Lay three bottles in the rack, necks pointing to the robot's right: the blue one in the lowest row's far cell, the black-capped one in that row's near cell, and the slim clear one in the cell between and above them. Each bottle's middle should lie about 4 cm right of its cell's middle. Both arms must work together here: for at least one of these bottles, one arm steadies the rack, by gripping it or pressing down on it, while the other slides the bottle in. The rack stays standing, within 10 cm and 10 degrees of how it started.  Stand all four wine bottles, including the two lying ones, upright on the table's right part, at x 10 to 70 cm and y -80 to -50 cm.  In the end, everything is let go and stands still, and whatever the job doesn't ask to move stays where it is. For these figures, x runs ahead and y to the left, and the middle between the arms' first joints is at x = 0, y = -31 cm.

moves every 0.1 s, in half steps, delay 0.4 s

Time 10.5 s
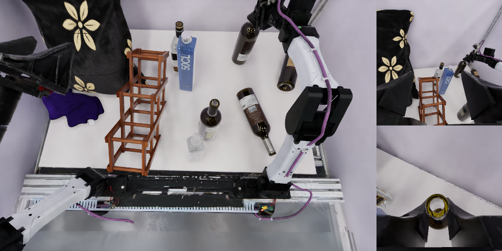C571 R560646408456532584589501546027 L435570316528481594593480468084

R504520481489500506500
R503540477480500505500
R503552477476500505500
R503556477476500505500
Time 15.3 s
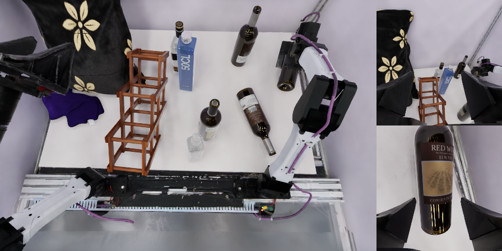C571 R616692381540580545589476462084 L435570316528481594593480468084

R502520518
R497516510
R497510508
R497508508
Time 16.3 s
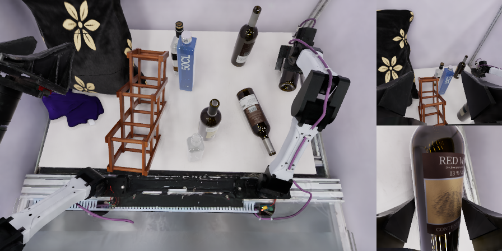C571 R619702385540581543590476463084 L435570316528481594593480468084

R496504499498500500460
R496504499498500502460
R498504498498500502460
R498504498498500502460
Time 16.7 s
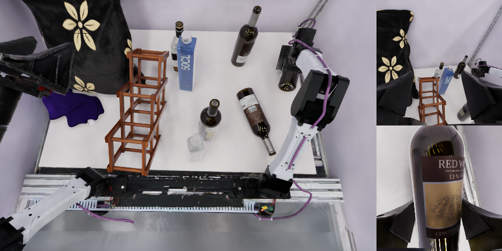C571 R620703386540580544589476462074 L435570316528481594593480468084

R495472493496496503490
R492440489494494503490
R484426474491486507490
R479416465491478507490
R473404461501466508490
R467390454508456511490
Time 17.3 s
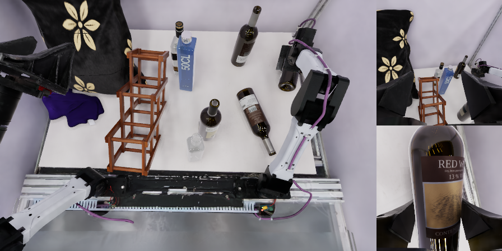C571 R619703386539581544590477463074 L435570316528481594593480468084

R458382431516446514490
R455376419526440517490
R457386407536440515490
R463396408546440514490
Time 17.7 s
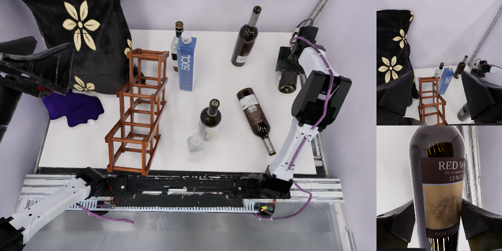C571 R615702381529587540594481473074 L435570316528481594593480468084

R475428433547454506490
R482456456542464500490
R488484489532478498490
R491500507522488497490
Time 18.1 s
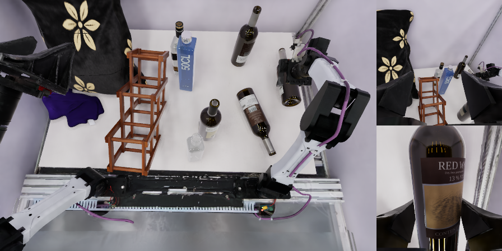C571 R609698363506590543600496494074 L435570316528481594593480468084

R495480523522492495490
R502466532521494493490
R502462532521494493490
R500462528519494493490
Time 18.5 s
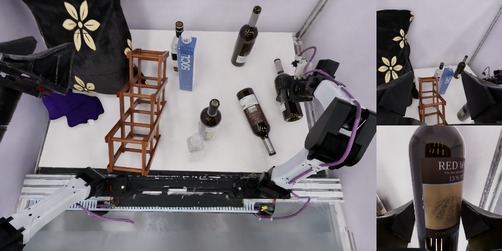C571 R606701349495588548600503505074 L435570316528481594593480468084

R500464526518494496490
R499464524518494496490
R497466521516494496490
R496468517514494496490
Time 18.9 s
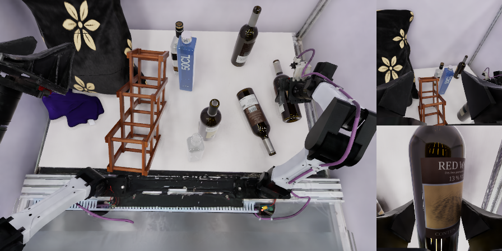C571 R606702349495587549600503505074 L435570316528481594593480468084

R498472512510496497490
R497476508508498497490
R501484504
R502492502
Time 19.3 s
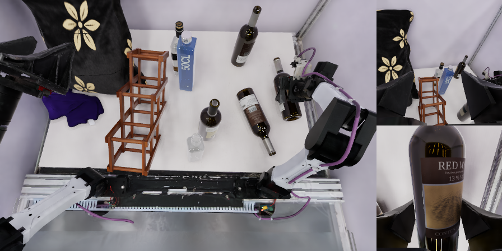C571 R606701351495585552600502506074 L435570316528481594593480468084

hold
R502506498
R502506498
R502504498
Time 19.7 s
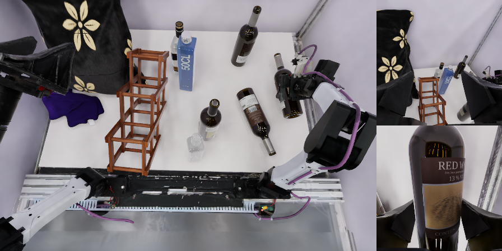C571 R606697353496583556600500508074 L435570316528481594593480468084

R502504498
R500504498
R502504498
R502504498
R500504498
R500504498
R502504498
R502504498
R500504498
R502514500494502499490
R505526503489504495490
R504540501487504496490
R502554500486502498490
R502548500490502499490
R505536503
R505520505498502500514
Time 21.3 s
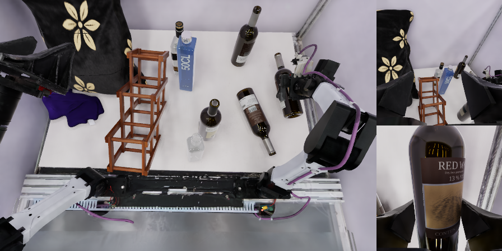C571 R606698353497583555600499508074 L435570316528481594593480468084

R505516507500502500512
R503516504498502500511
R500520498
R497522490492500503500
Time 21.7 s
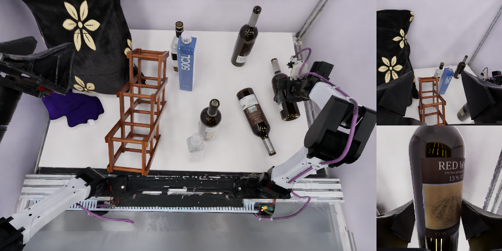C571 R606703352496586551600500508074 L435570316528481594593480468084

R496524488490502503500
R496524488490500503500
R493502461485500506500
R489476435481498509500
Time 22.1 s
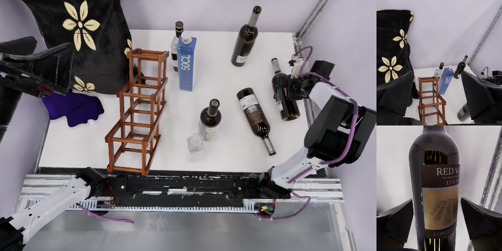C571 R607702354498584554600498508084 L435570316528481594593480468084

R492440410477498507500
R494406398480500503500
R495392416470502504500
R483402436456502506500
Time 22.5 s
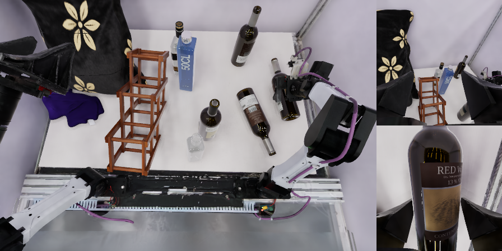C571 R606704352496586551600499508084 L435570316528481594593480468084

R483428466446500505500
R484458472436500505500
R480488474430502505500
R485496476430504502500
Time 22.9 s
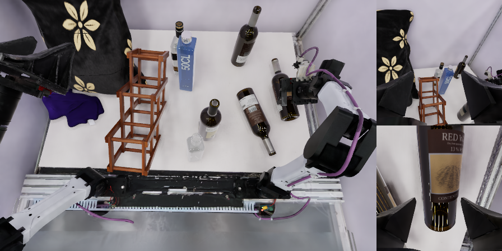C571 R606691343495590544600502507084 L435570316528481594593480468084

R490496483439504496500
R494496489445504493500
R495508493452502490500
R500518498460502489500
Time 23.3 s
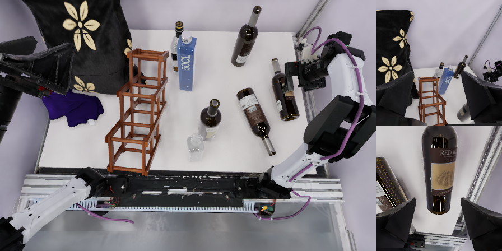C571 R606681349495596527600503508084 L435570316528481594593480468084

R499532496469502492500
R502534498477500495500
R503524490481500496500
R504510483486502498500
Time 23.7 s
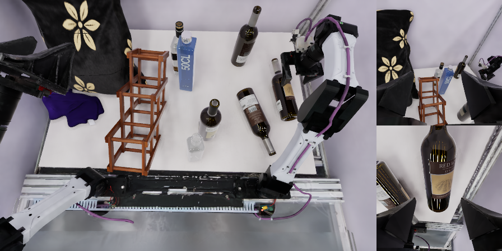C571 R606680356498599510600502508084 L435570316528481594593480468084

R501502478488502498500
R501498476488502498500
R501498476488502498500
R499498476488502498500
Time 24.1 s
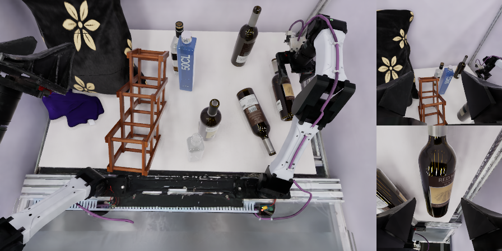C571 R606685360499600503600500509084 L435570316528481594593480468084

R499500478490500497500
R498504484492500499500
R499504490
R499504494
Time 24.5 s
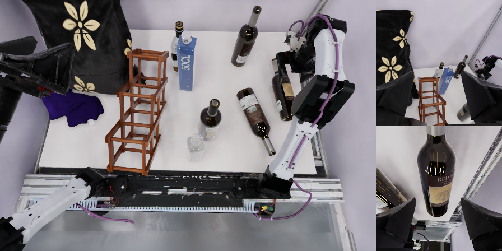C571 R606684359500600502600500508084 L435570316528481594593480468084

R499506496
R500506498
R500506500
R500504500
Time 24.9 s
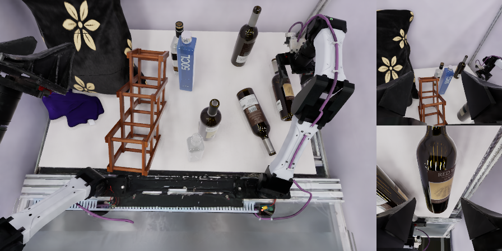C571 R606684357501600499600499508084 L435570316528481594593480468084

R500504500
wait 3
R501500504
R501500504
R501500504
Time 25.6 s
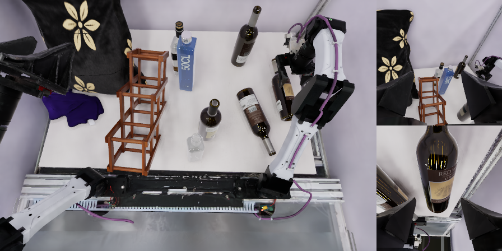C571 R606685356501600497600500508084 L435570316528481594593480468084

hold
hold
hold
hold
R502514512508502499500
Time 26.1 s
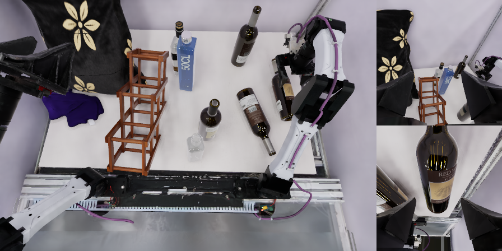C571 R606685357501600497600500508084 L435570316528481594593480468084

R501530524514506496500
R501554522514506496500
R503558522516504496500
R502552518514502496500
R502542516512500496500
R504518514512500496500
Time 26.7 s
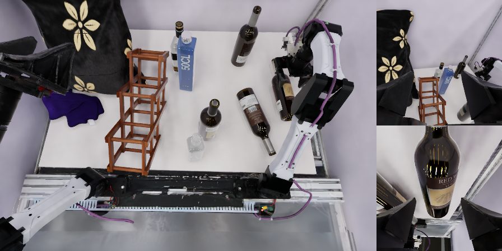C571 R605690356500600496600500507084 L435570316528481594593480468084

R501506508508500497500
R501494506508500497500
R501484508508500497500
R501480508508500499500
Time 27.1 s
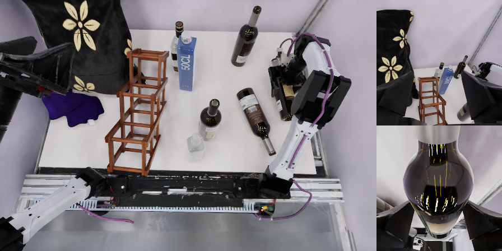C571 R605703355500600495600500506084 L435570316528481594593480468084

R501476510508500499500
R501476508506500499500
R501476508506500497500
R503476508506500497500
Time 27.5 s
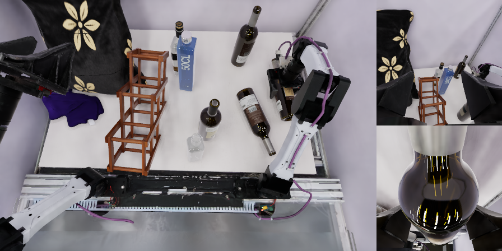C571 R605706355500600496600500506084 L435570316528481594593480468084

R503476506506500497500
R501476506506500499460
R501478506506500499460
R501484506504500499460
R500486502502500500460
R500486502502500500460
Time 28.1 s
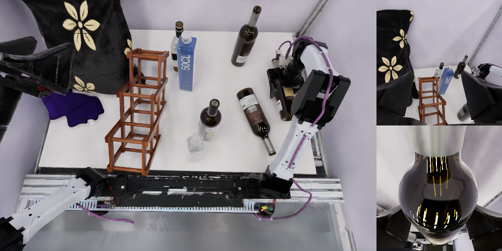C571 R605706355500600496600500506079 L435570316528481594593480468084

R500486502502500500460
R500454498
R497422494
R500406512514502496490
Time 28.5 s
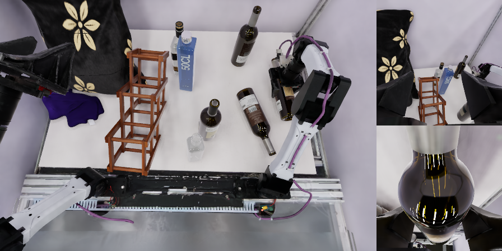C571 R605705356501600497600500506073 L435570316528481594593480468084

R502404528525504493490
R506398548545508488490
R509394565563510485490
R513392577576512482490
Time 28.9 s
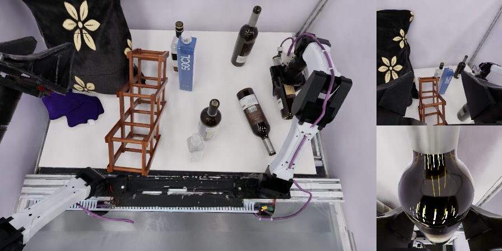C571 R605700356501600499600499506073 L435570316528481594593480468084

R515392581584514480490
R515398583588514482490
R518406588591514484490
R518410588593514485490
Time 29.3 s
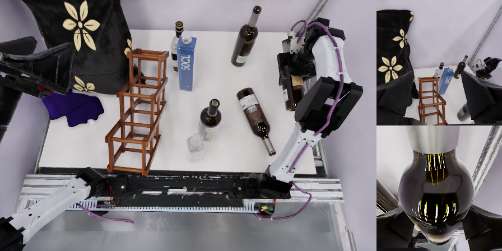C571 R606684361507598519600492502073 L435570316528481594593480468084

R520404590597514487490
R520396588601514486490
R520384586607512487490
R519374582611512487490
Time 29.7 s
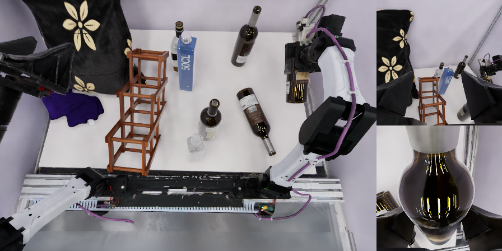C571 R606671364516585549599486492073 L435570316528481594593480468084

R518368576615510488490
R517376568615508488490
R514382561616508490490
R513400549612506491490
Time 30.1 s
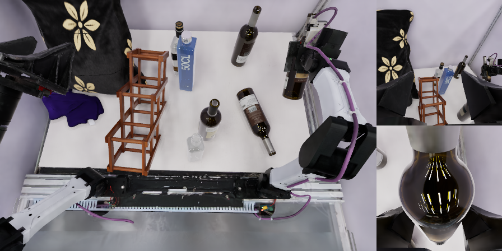C571 R606666368523565573597487481073 L435570316528481594593480468084

R509412537608504491490
R506430529598502491490
R505448524590502492490
R507480521574502492490
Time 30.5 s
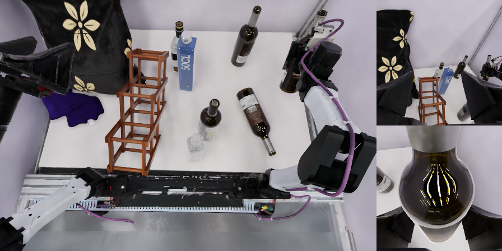C571 R606663372527540588596493473073 L435570316528481594593480468084

R506516517555500492490
R506538517537500493490
R506536517527500494490
R507492519529500492490
